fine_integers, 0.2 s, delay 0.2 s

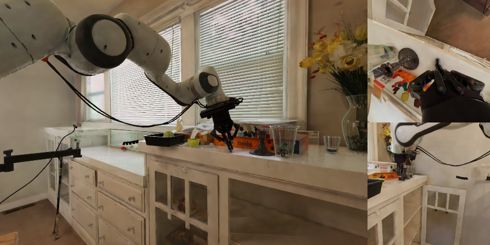R 816 24 21, 17 -23 -96, -50 82 -29, 8. Camera 199 -448 152, 62 79 -4, 79 -62 -1
81636,2449,2091,-8199,28937,-4184,835

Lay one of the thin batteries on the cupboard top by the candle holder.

82212,1967,2084,-8166,28845,-4532,0
